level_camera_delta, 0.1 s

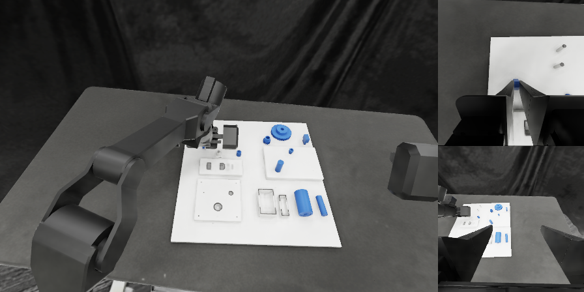R 301 261 187, 5 64 77, 100 0 -7, 86. L -34 511 423, 1 87 50, 100 1 -3, 7. Camera 547, 2 78 62, 100 -2 0

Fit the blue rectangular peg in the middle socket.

R500500500500500500501 L500493500500500500494
